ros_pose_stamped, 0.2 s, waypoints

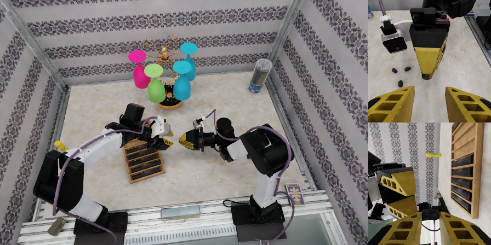R 282 -22 131, 5 99 -9, -2 -9 -100, 18. L 278 24 158, 0 -86 -51, -100 0 0, 34. Camera -127 -14 933, 53 -2 -85, -5 -100 0
right_pose: {position: {x: 0.2822, y: -0.0224, z: 0.1310}, orientation: {x: -0.739, y: 0.023, z: -0.014, w: 0.673}}
right_gripper: {position: 0.0183}
left_pose: {position: {x: 0.2778, y: 0.0235, z: 0.1585}, orientation: {x: 0.615, y: -0.612, z: 0.352, w: 0.352}}
left_gripper: {position: 0.0342}

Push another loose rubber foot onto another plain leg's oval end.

right_pose: {position: {x: 0.2779, y: -0.0208, z: 0.1552}, orientation: {x: -0.712, y: 0.010, z: 0.011, w: 0.702}}
right_gripper: {position: 0.0131}
left_pose: {position: {x: 0.2787, y: 0.0196, z: 0.1573}, orientation: {x: 0.618, y: -0.608, z: 0.351, w: 0.354}}
left_gripper: {position: 0.0346}
